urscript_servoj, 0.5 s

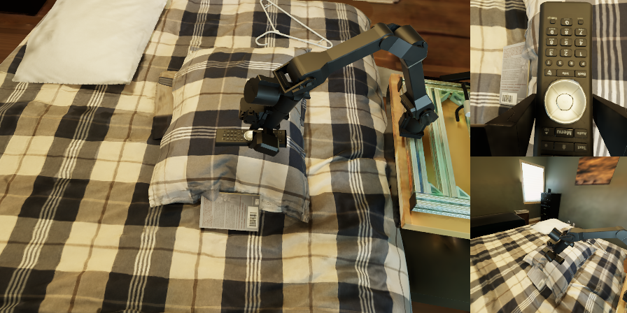R joints 27 118 99 -45 8 16, 455 203 279, 44 7 -90, 16 -99 0, 45. Camera 381 857 1084, 11 -59 -80, -98 -18 0
servoj([0.4667, 2.0676, 1.7223, -0.7840, 0.1354, 0.2770])
rq_move(121)

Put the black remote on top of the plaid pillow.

servoj([0.3966, 2.0327, 1.6893, -0.7572, 0.1073, 0.2067])
rq_move(254)
